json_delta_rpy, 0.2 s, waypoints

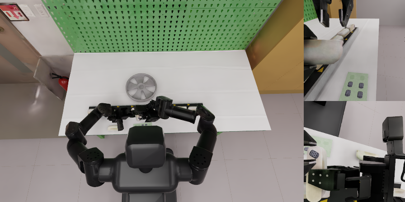R 386 50 196, -10 50 -86, 97 22 2, 20. L 427 86 145, 15 -86 -49, -9 48 -87, 38. Camera -23 -20 1427, 40 -1 -92, 0 -100 1

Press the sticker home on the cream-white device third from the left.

{"right": {"position": {"x": 1.7, "y": -2.8, "z": 3.0}, "rotation": {"roll": -0.1, "pitch": -0.2, "yaw": -0.2}, "grip": 0.20}, "left": {"position": {"x": -1.1, "y": 1.7, "z": -2.9}, "rotation": {"roll": 0.4, "pitch": 0.1, "yaw": 0.0}, "grip": 0.00}}
